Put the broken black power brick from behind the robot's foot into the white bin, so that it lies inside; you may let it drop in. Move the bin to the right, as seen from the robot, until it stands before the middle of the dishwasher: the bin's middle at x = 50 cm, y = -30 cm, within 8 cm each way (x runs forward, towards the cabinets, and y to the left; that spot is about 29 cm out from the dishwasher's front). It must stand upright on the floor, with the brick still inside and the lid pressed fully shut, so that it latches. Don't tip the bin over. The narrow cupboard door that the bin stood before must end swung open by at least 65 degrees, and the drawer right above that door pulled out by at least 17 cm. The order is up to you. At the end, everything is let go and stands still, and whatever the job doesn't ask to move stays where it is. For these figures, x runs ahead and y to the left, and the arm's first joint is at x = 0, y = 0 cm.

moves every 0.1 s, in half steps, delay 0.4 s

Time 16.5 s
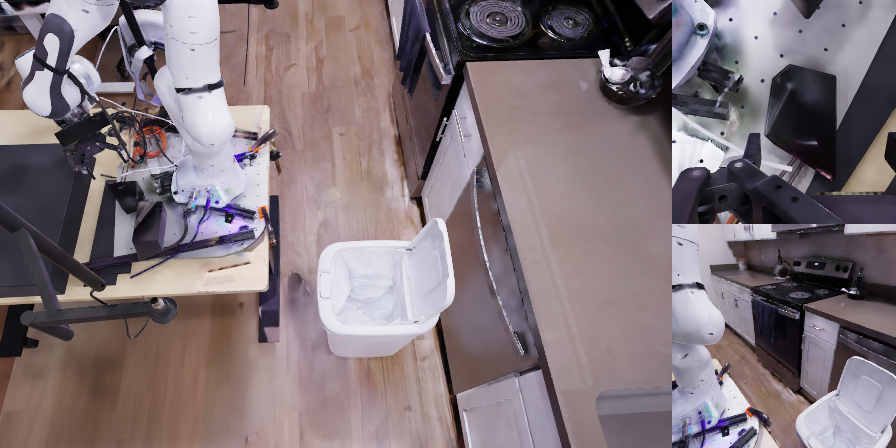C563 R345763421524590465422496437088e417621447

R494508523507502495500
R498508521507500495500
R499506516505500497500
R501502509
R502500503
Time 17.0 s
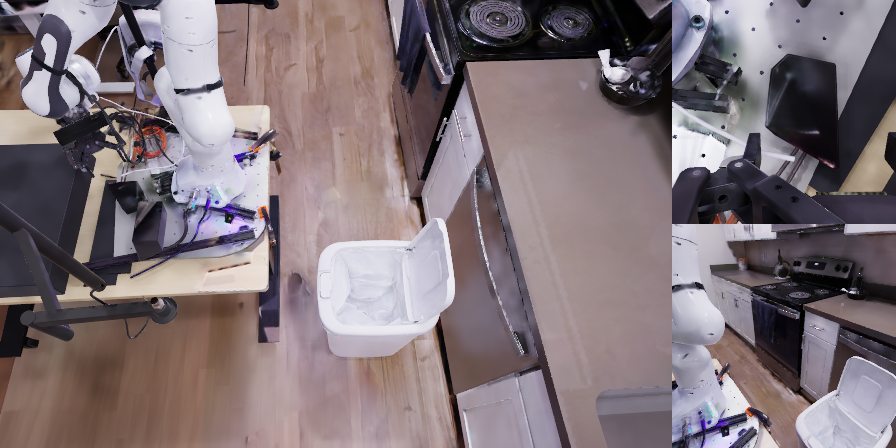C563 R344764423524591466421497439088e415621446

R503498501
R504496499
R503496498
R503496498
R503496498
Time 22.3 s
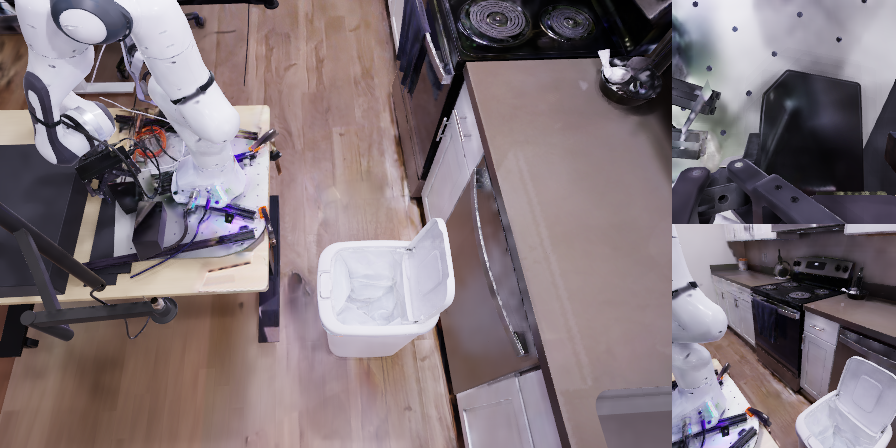C563 R349783414519594473420499440088e398622426

R505488507
R506494501
R506496498
R506498501
R506498501
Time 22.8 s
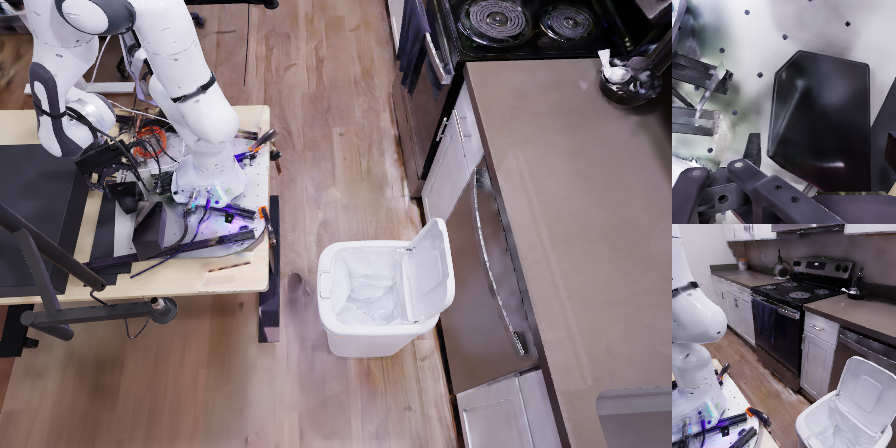C563 R348781418519595474420499440088e400621430

R504498499
hold
hold
hold
hold
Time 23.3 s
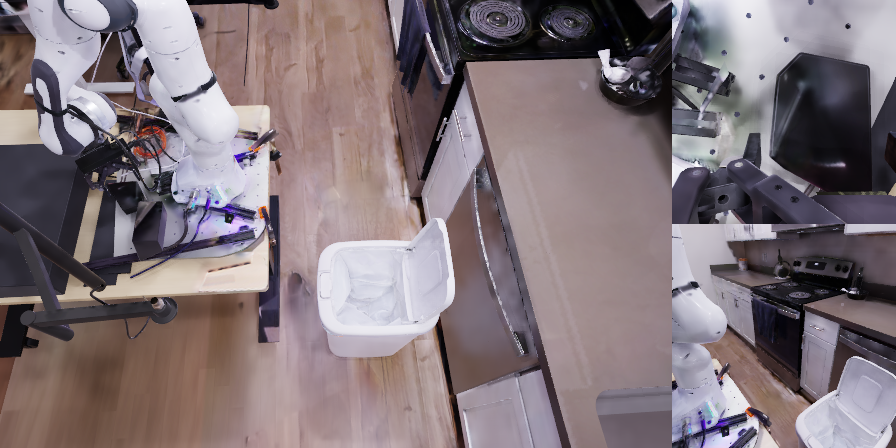C563 R349781418519594473420499440088e401621431

R496500501
R496500501
R496500501
R496508498502498499500
R498516497
R498522497504498499500
R500528500
R499532503506498501500
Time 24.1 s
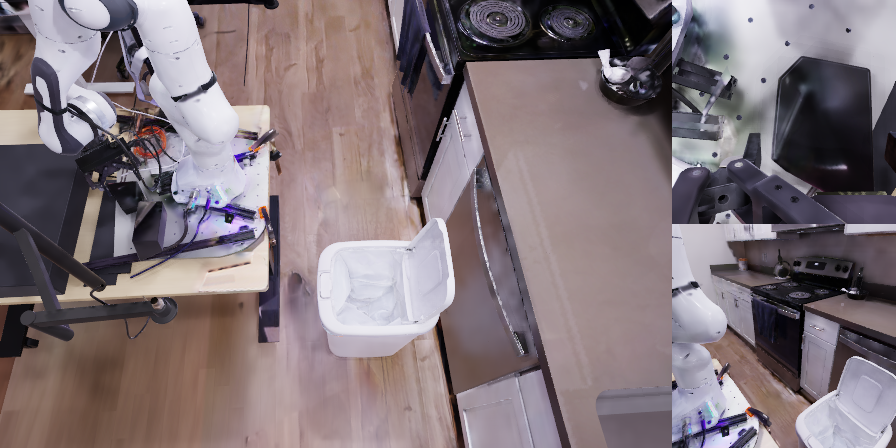C563 R349780418520594472420499440088e401621431

R499534506506498501500
R498534508507498503500
R497534509508496502500
R497534509509496503500
R496536508508496504500
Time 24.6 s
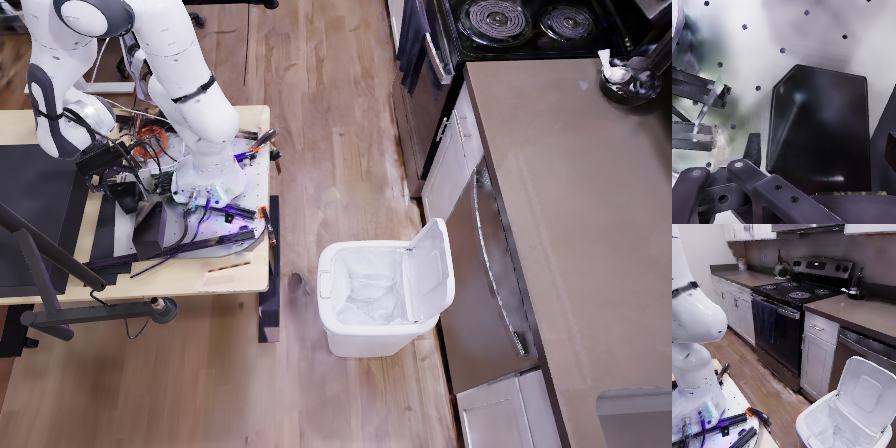C563 R350782415520594471419499441088e399622427

R496536508508496504500
R495536511508498504500
R495532513508498504500
R496528515508498504500
R494522516508498504500
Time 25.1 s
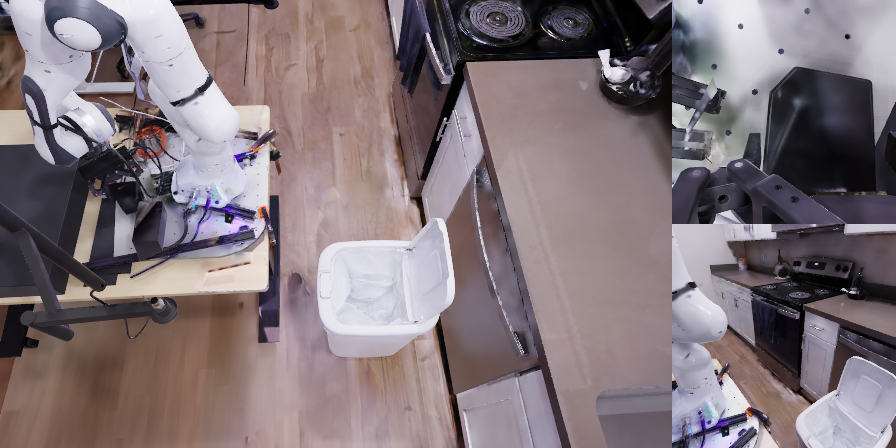C563 R350786414521594472420500440088e395623422

R496518515507498503500
R496516515505498504500
R497516514505498504500
R497514514505498504500
R498510511
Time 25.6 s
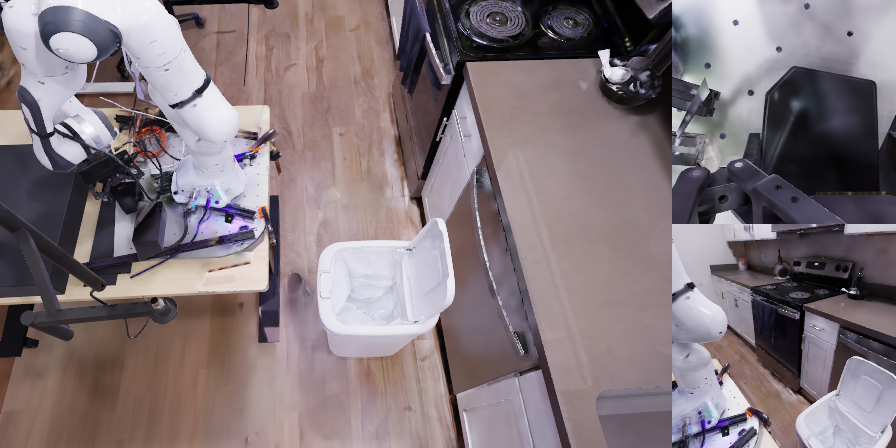C563 R350788414521594473420501440088e392625417

R499506506
hold
hold
hold
hold
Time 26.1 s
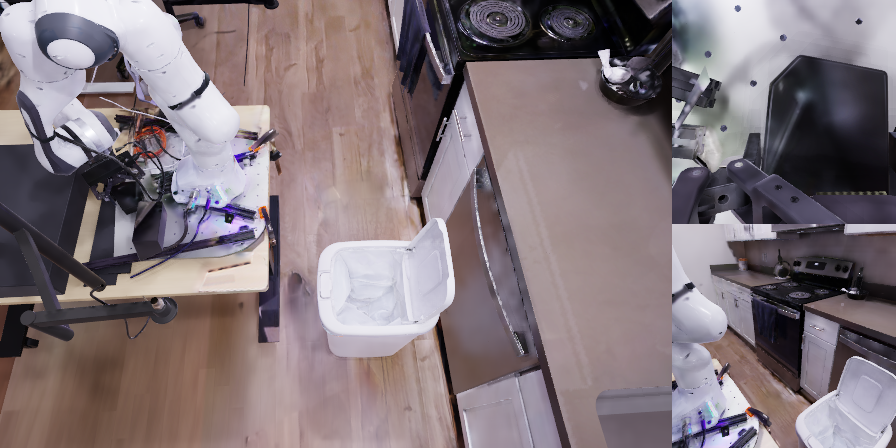C563 R349790416519595476420501439088e391625415

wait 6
R501496497498500501460
R501496497498500501460
R501496497498500501460
R502496499500500500460
R502496499500500500460
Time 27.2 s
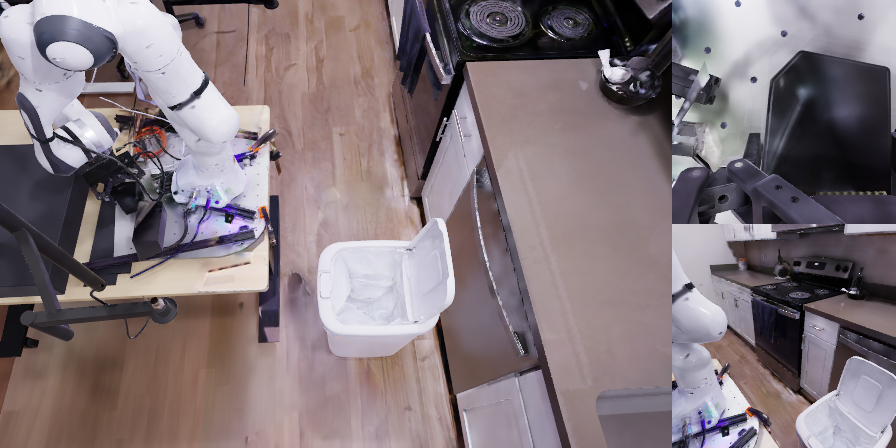C563 R349790416519595476420501439086e390626415

R502496499500500500460
hold
hold
hold
hold
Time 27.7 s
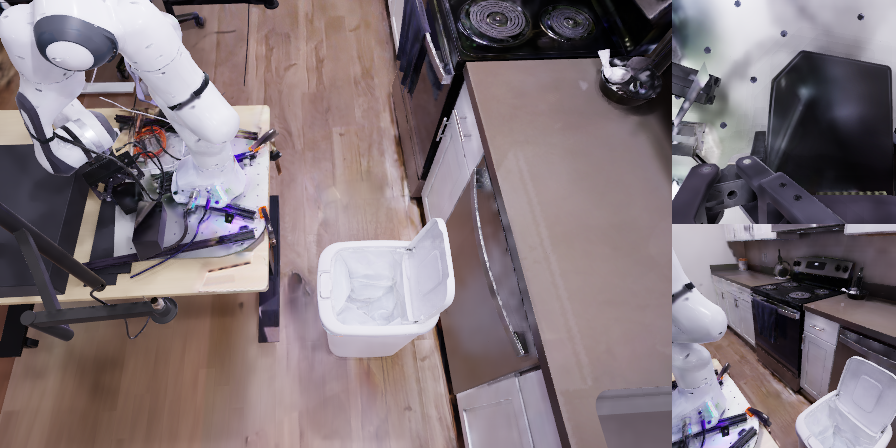C563 R349790416519595476420501439081e390626415

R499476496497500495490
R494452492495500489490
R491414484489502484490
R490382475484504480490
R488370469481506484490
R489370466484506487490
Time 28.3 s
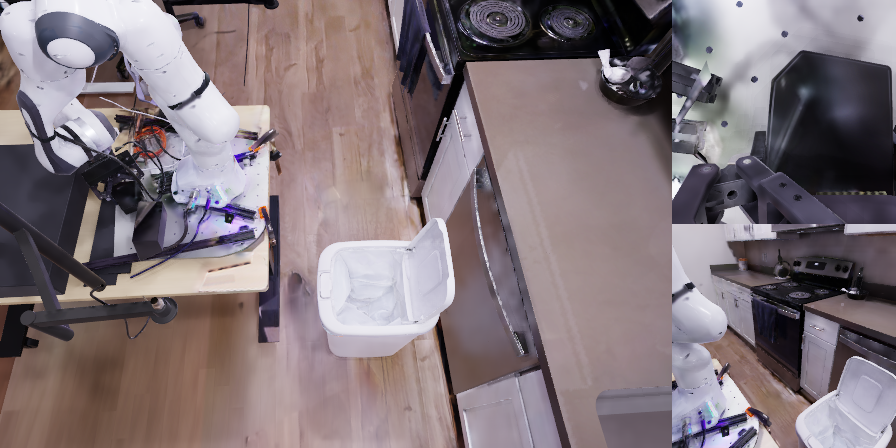C563 R349788417521595477421503438081e394624420

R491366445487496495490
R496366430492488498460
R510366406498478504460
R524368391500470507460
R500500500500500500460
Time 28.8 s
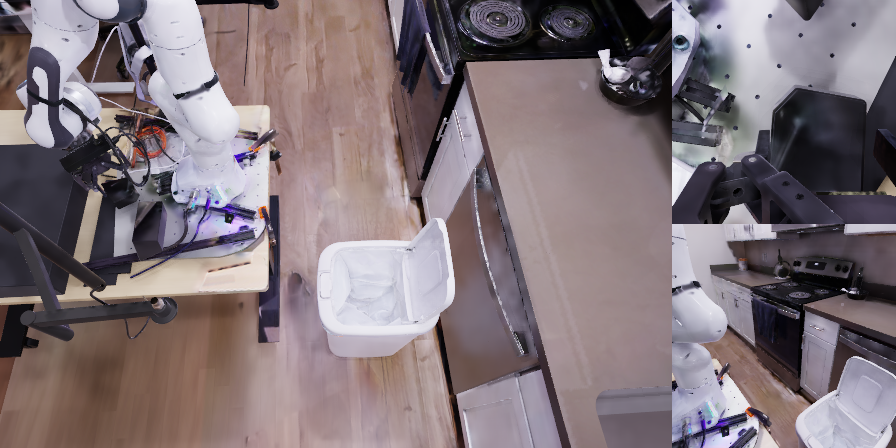C563 R347768412529591471422504437068e408621440

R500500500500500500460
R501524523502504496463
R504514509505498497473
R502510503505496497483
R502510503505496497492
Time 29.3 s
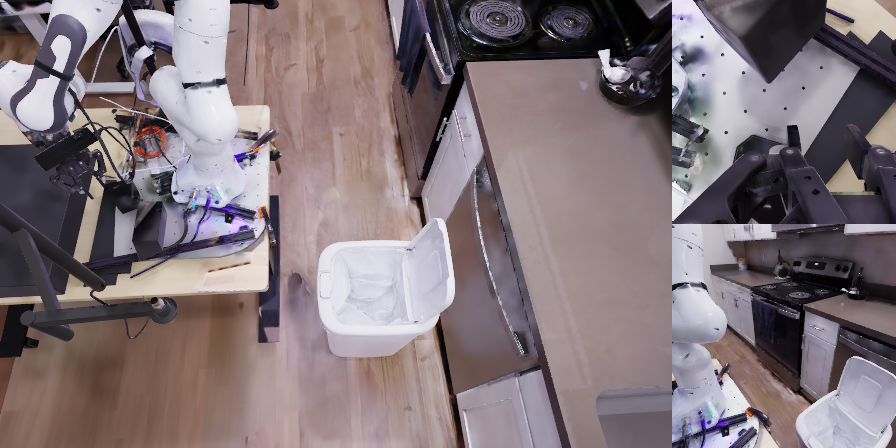C563 R347752399526591468428497431028e423622453

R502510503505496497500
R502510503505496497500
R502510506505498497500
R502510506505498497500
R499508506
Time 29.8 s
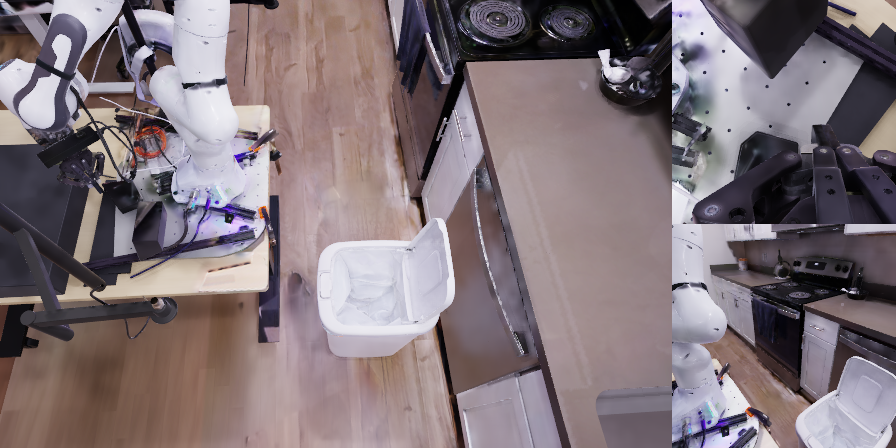C563 R347752399526591468428497431000e422622453

R498504504
R495500503
R494496502
R494494499
R497494499
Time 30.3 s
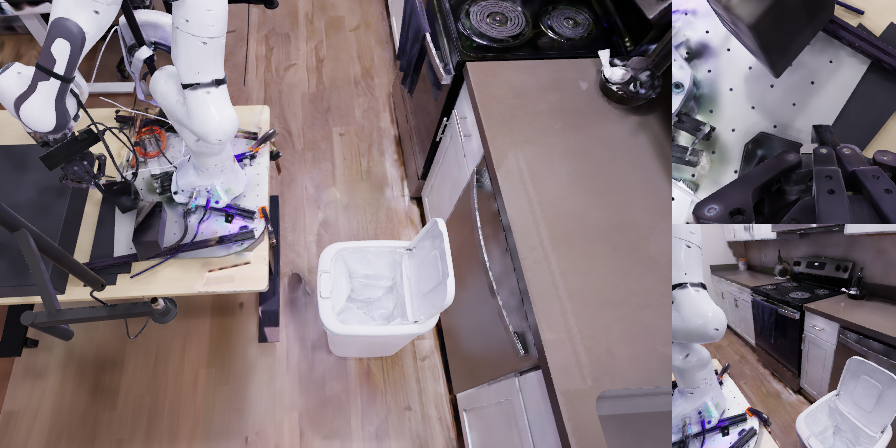C563 R348754400528592471429499430000e421622452

R499496498
hold
R503498498
R504498499
R503498498
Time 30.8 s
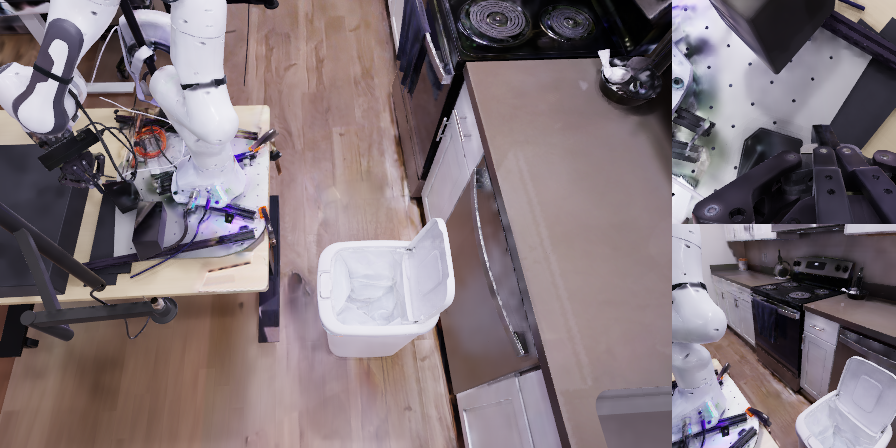C563 R347754400527592471429499430000e421622451

hold
hold
hold
hold
hold
R499512516500502500540
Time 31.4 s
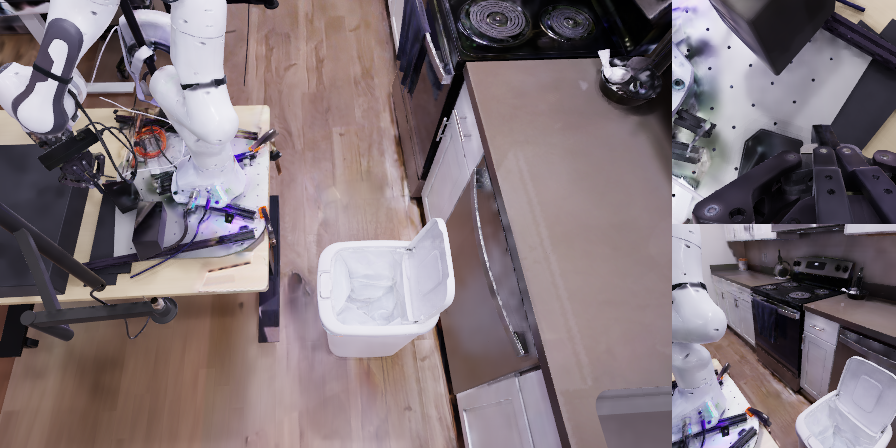C563 R348754400528592471429499430000e421622451

R497524531501506502540
R496540554503508501540
R495554567504512502540
R493566575505512504540
R495572577506512505540
R495576567506510505540
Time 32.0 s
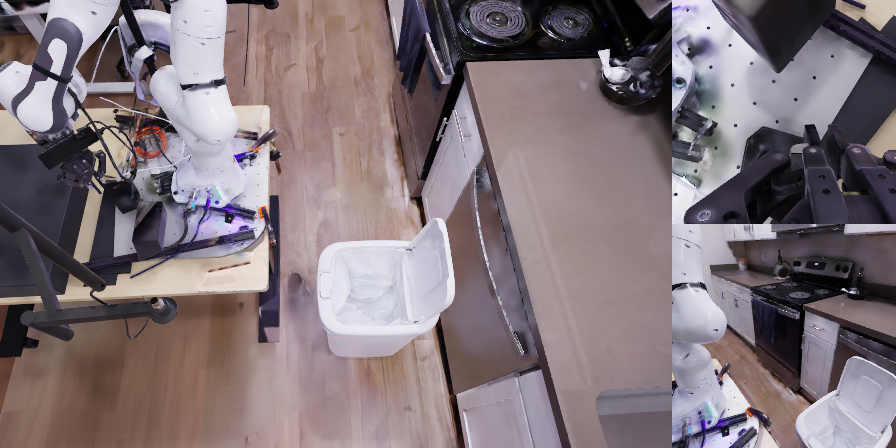C563 R347755403528591471428500431021e420621450

R497578556506510505540
R497580538506506505531
R497582527509504506522
R497574517509500506513
R497568517511498505500
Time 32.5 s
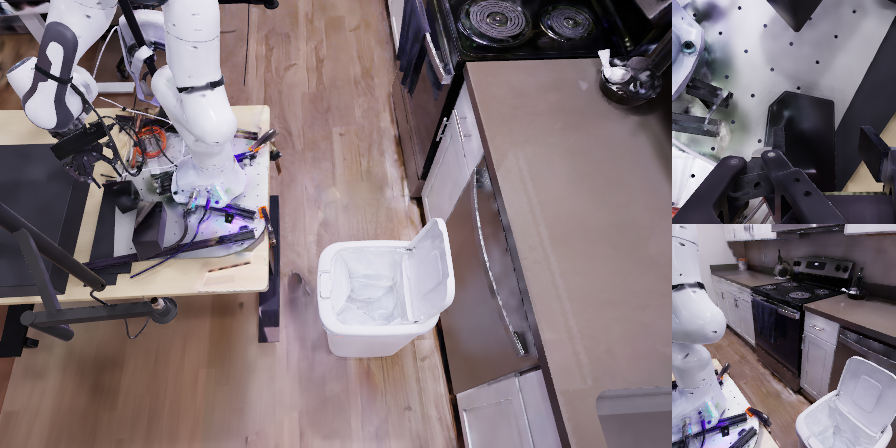C563 R346765415525592469422500437066e414621446

R497550517509498503500
R496534519509498503500
R491518518509500503500
R489510515506500505500
R491506511503500505500
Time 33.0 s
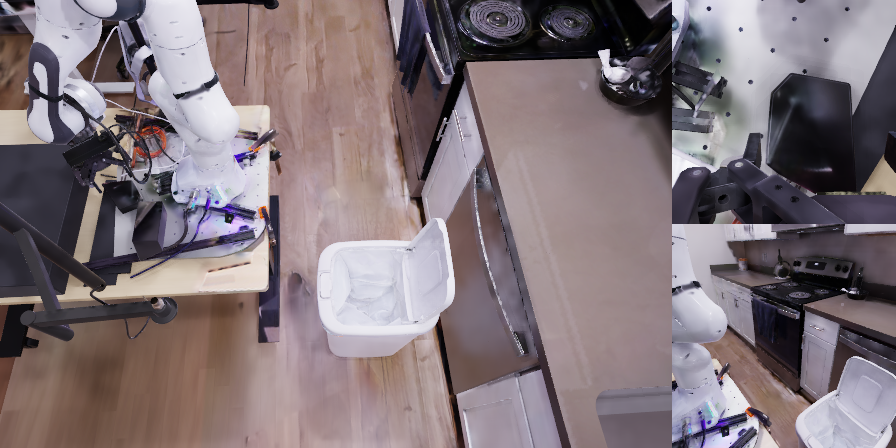C563 R346776416523592469421499438088e404621436

R492504510
R496504508
R499504506
R502504503
R504504502
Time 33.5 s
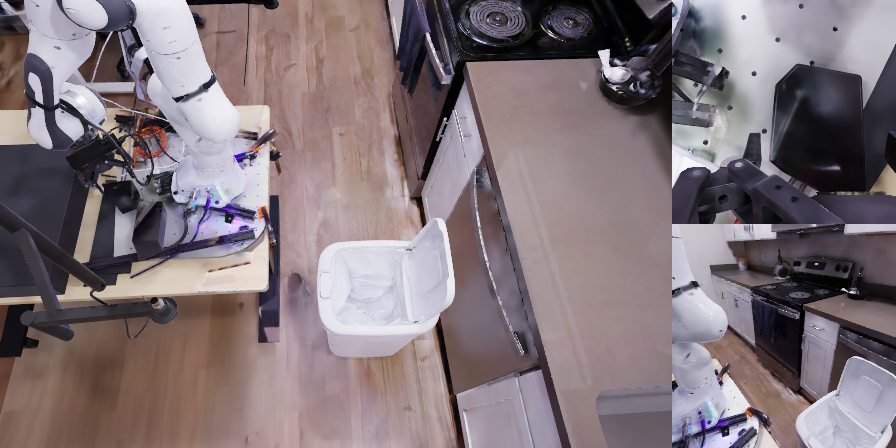C563 R345778418522593472422500438088e401621432

R503502501
hold
hold
hold
hold
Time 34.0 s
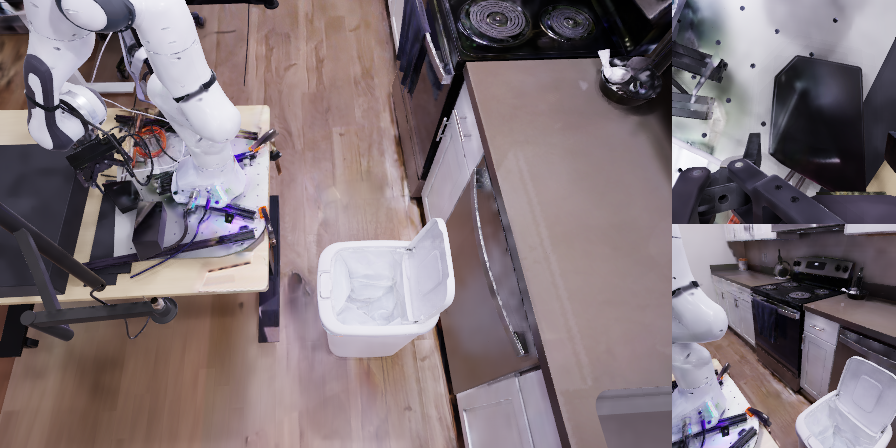C563 R345778419522594473422500438088e400621431

R505508497
R508514497501500502500
R508522497
R508526497506498501500
R505526497506498501500
R503526498507498500500
R502526496506498501500
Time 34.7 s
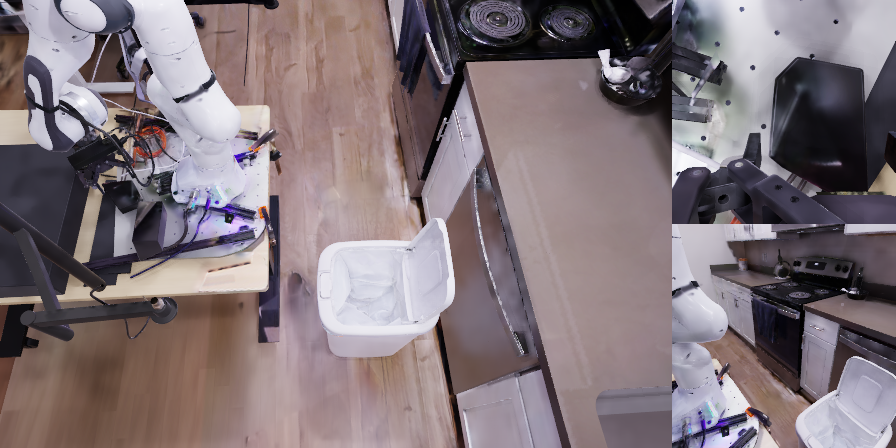C563 R345779418521594472421499438088e399621429

R501524497506498501500
R501524497
R499524496
R498524494506498501500
R497524495
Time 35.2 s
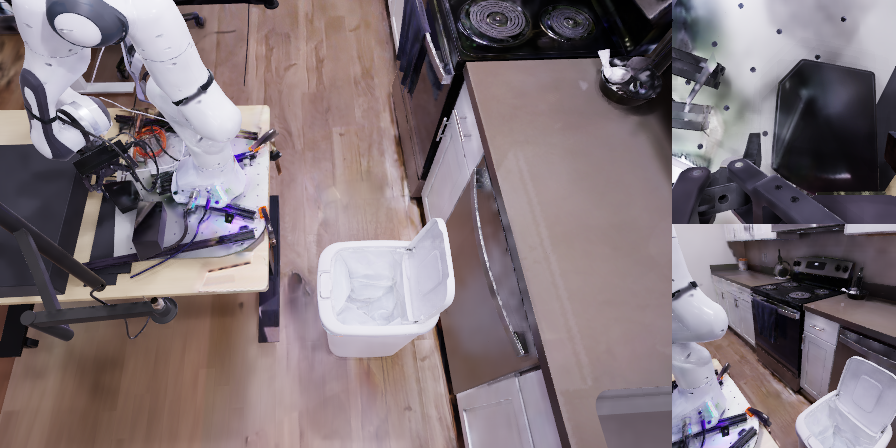C563 R347783417520594473421499438088e396623423

R495524496
R494524495506498501500
R491522497
R491518497
R489512498
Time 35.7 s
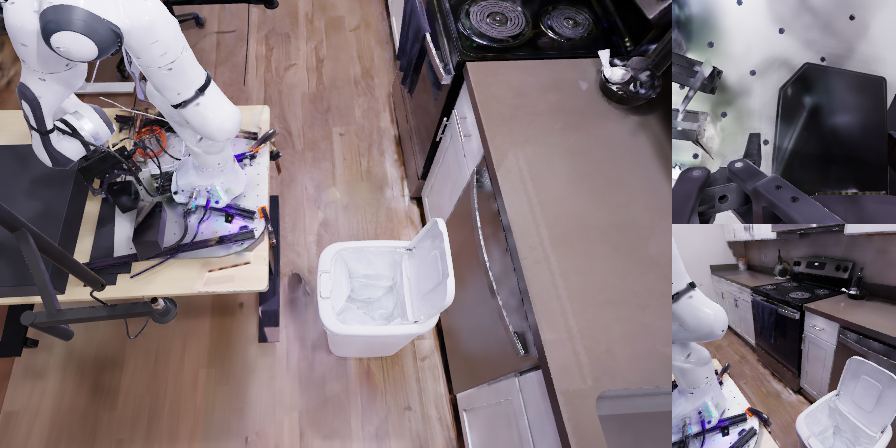C563 R348787416519595475422500438088e393624417

R489508498
R489504498
R488502496
R489502495
R489502495
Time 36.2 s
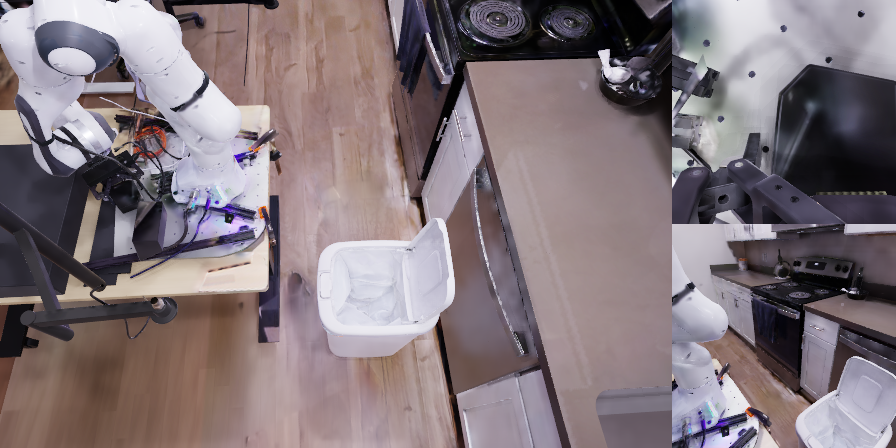C563 R348790416519596478422501437088e391626412

R492502496
R496500498
hold
hold
hold
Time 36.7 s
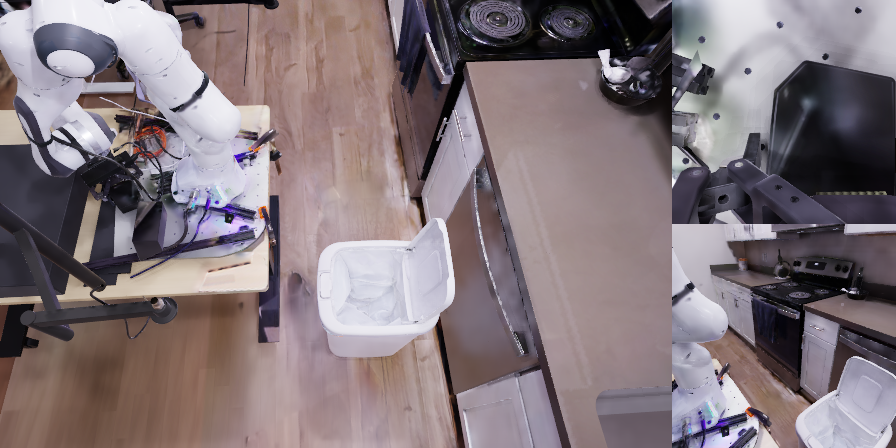C563 R347790416518596478422500437088e390627412

hold
R501500497499500498460
R501500497499500498460
R502500499499500498460
R502500499500500500460
R502500499500500500460
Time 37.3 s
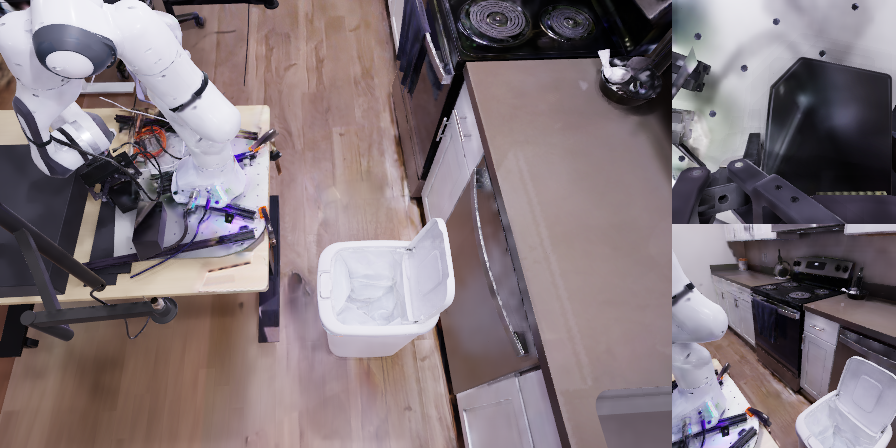C563 R347790416518596478422500437086e389627412

R502500499500500500460
hold
hold
hold
hold
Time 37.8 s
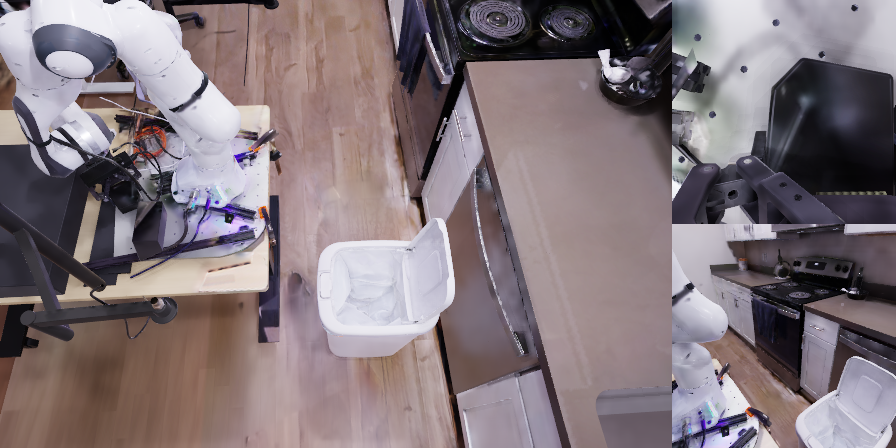C563 R347790416518596478422500437080e390626412

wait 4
R500490493499500498490
R498482487497500495490
R496466481494500492490
R493450476493502490490
R488426472490504490490
R486408466486506490490
R492394467483506490490
R497388468483508490490
R498390462484506491490
R498394458485504496490
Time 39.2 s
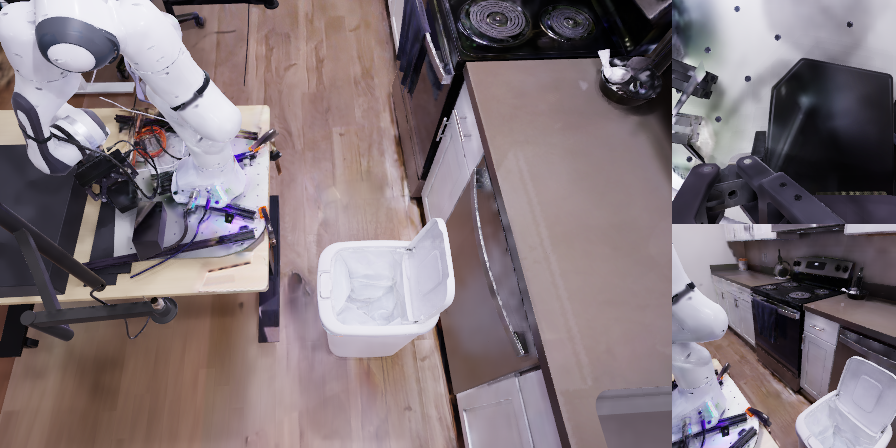C563 R347785414527594478424507436080e394625418

R502382436488494501490
R505368416491486504490
R517358391492476510490
R528352379494472516490
R551364373495468521490
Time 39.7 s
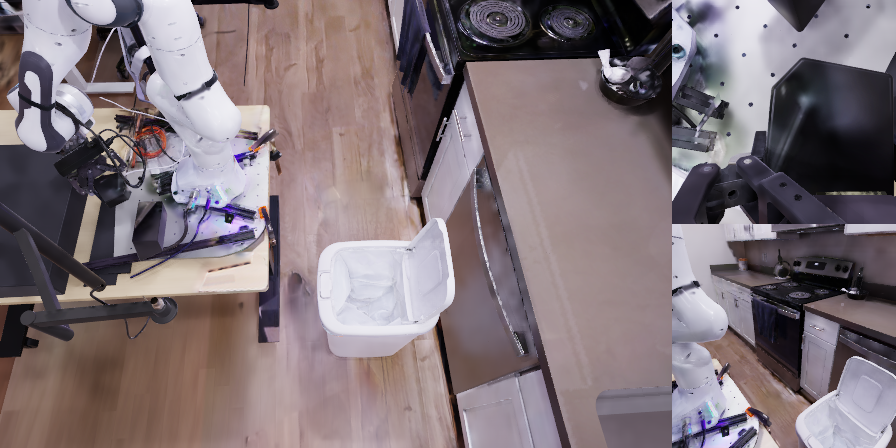C563 R347769409533590473425508434080e406621437

R569378375495464525490
R591402374495462528490e572538604
R607424373494460531490e551538596
R616444372493458532490
R616458369489458534490
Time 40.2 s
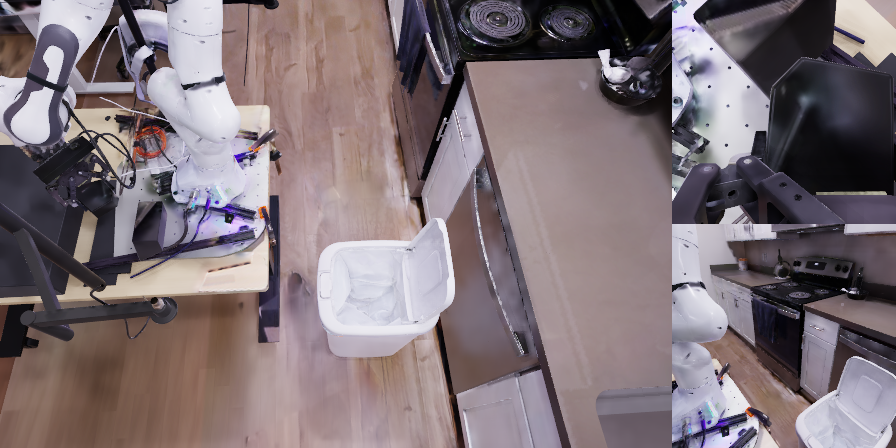C563 R353747386532592477440501420080e420622451

R609472366486458536490
R607482363485458537490
R608490360481456535490
R609494359478456535490
R611502358474456533490
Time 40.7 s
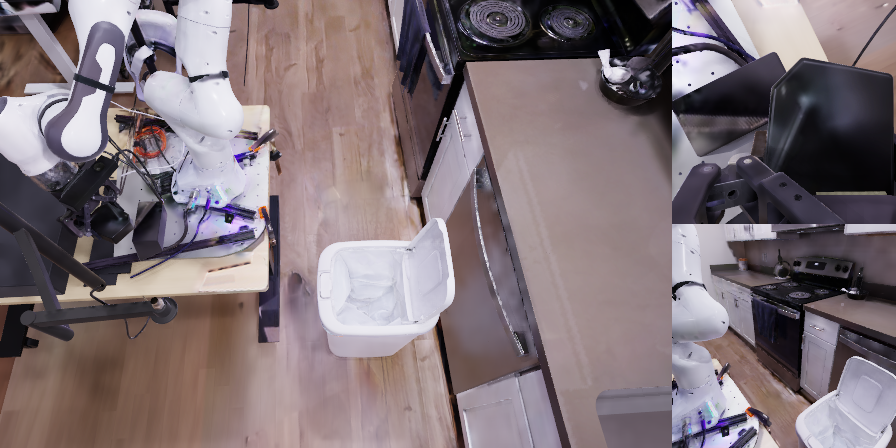C563 R373737361520596483468490406080e425625460

R614508358473456531490
R619516362469454529490
R624522363466452528490
R628526373462450526490
R631530380459448526490
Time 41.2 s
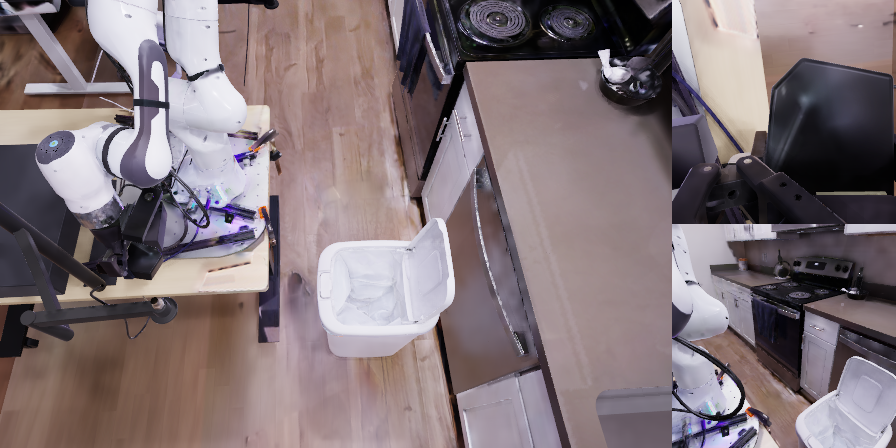C563 R395737335505597474503474403080e422623454

R633536396457444522490
R632540409454442522490
R633540432459438518490
R637540452464434515490
R640532474474430511490
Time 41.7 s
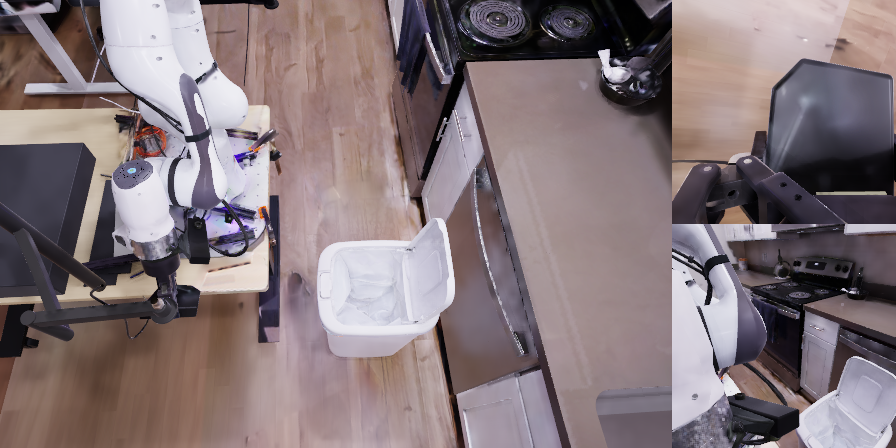C563 R420743313500589453537457418080e420620433

R640524488480428509490
R636516503487426506490
R634510512492426506490
R627508526495426503490
R620506534497428499490
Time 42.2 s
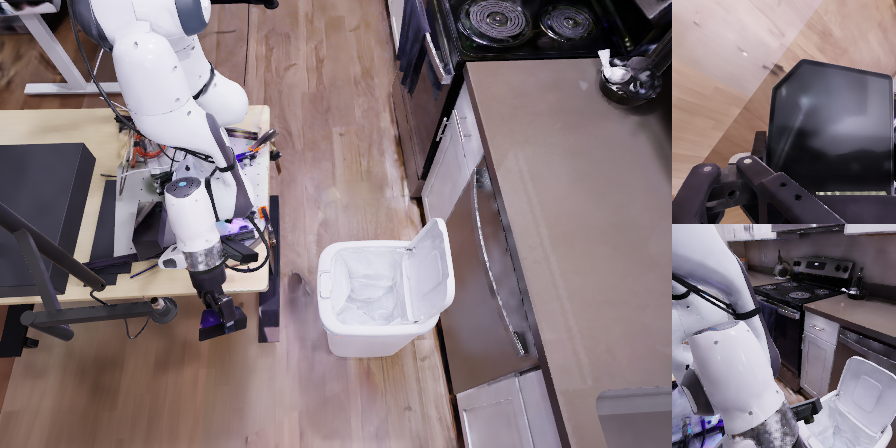C563 R445753308515580442570450450080e423621410

R614510543499428498490
R612512549501428497490
R610518553502428496490
R609520556505428497490
R610526558505428497490
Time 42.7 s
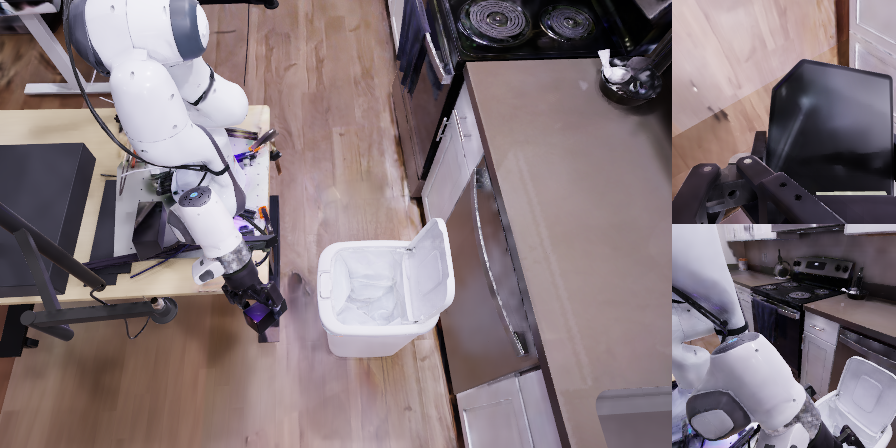C563 R469759317537582456588455490080e423625399

R610532558504428499490
R612540556502428503490
R617548560502426506490
R623560558501428512490e584568428
R625572557499428516490e608572438
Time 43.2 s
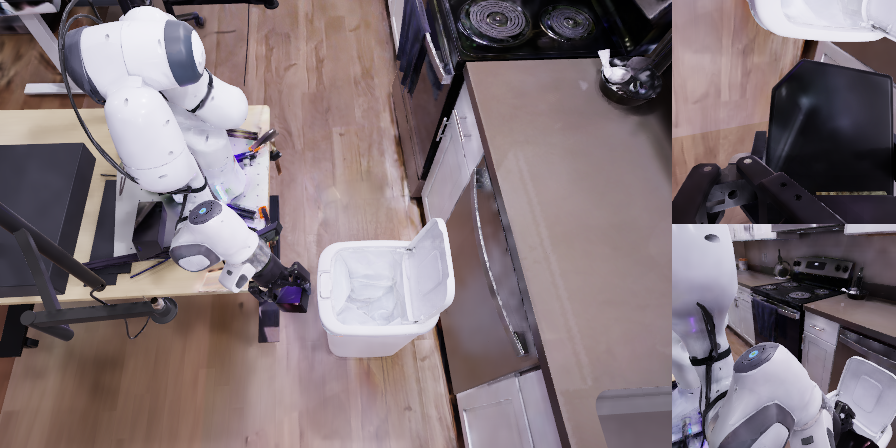C563 R486765331549585480585458530080e424631388

R621588552492430520490
R619600549488432521490
R615614550483432524490
R608622552479434526490
R598626547477438526490
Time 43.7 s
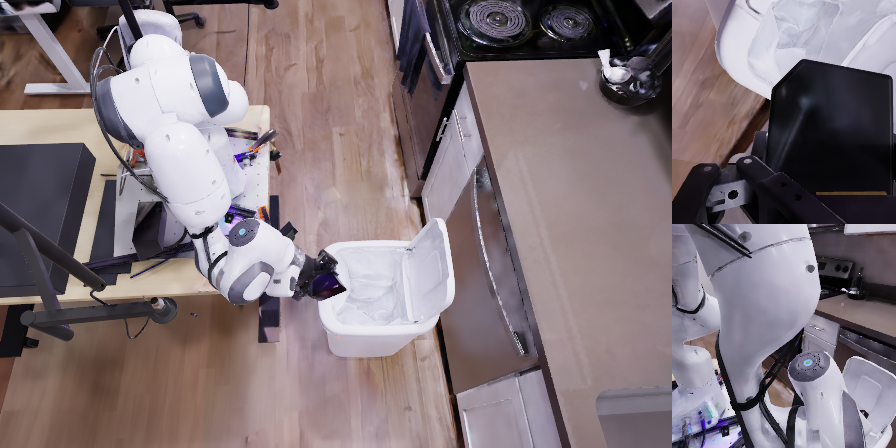C563 R505778344545589501566466567080e437642377

R590626542474442523490
R573614535475450520490
R555600527478456518490
R536574514483466514490
R525552505485474510490
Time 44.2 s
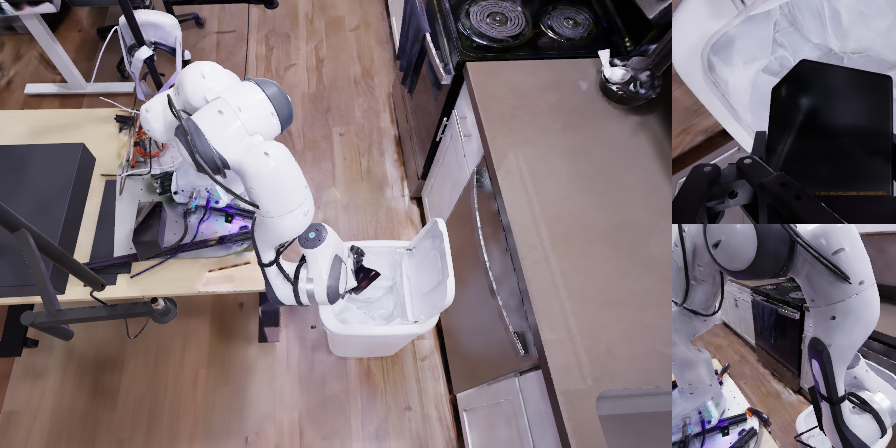C563 R526801356530595503537486592080e463657377

R511524495490484507490
R501506487495492506490
R495494486498496504490
R491488487
R491486494
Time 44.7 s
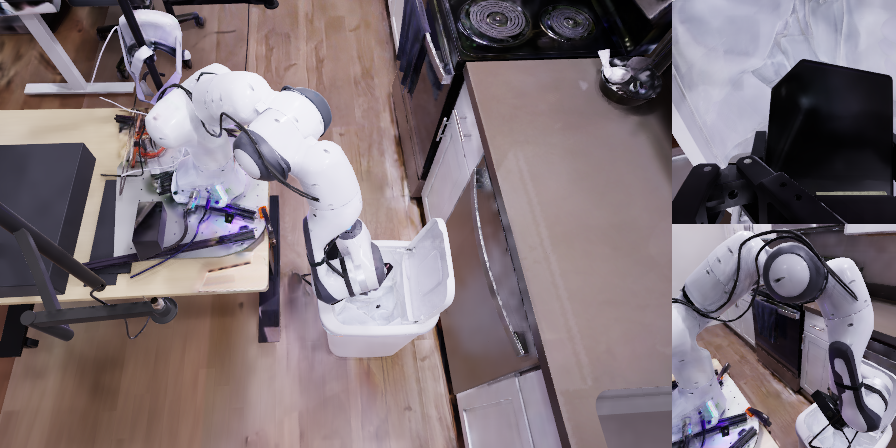C563 R535817362523597497518498598080e480669384

R491488497
R493488500
R497488502
R499490503
R501492504
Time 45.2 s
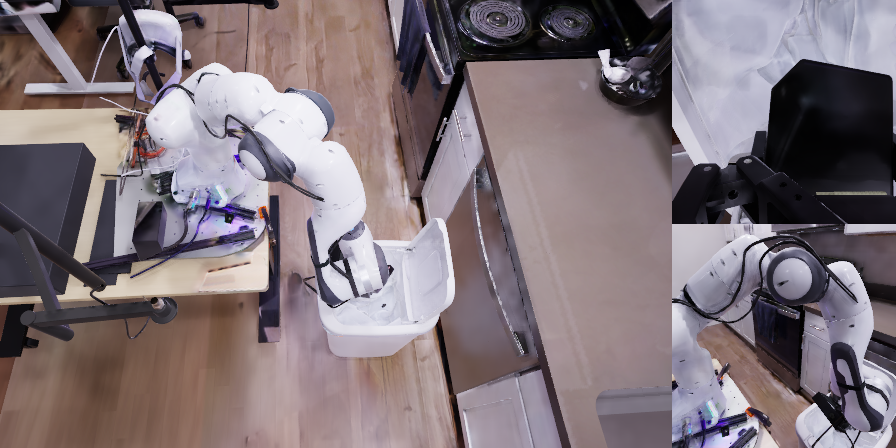C563 R535818360522597496516500599080e481671385

R499494503
R498496501
R497496499
R497496499
R497498499
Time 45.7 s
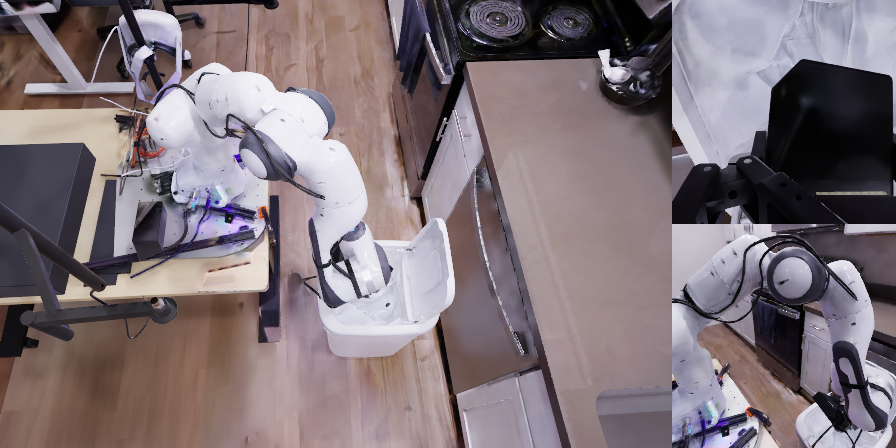C563 R535817360521598497516499599080e481671385

hold
R497500502
R497500502
R497500502
R497500502
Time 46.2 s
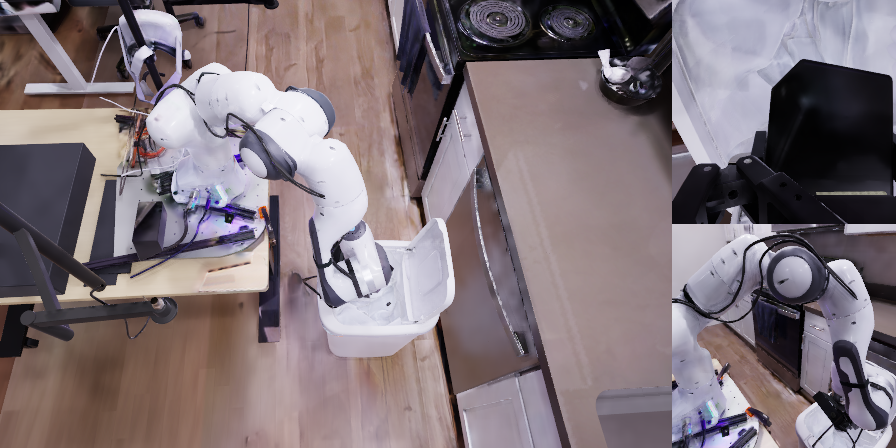C563 R535817360521598497516500599080e481670385

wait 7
R502500499500500500514
R502500499500500500508
R502500499500500500508
R500502500
R497506502
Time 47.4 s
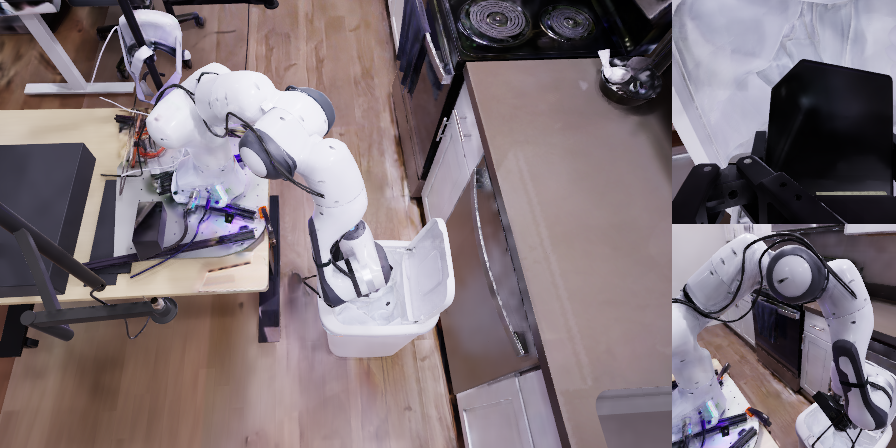C563 R534816361521598497516500599080e481670386

R493510505
R493512505
R497510502
R498508501
R500508500
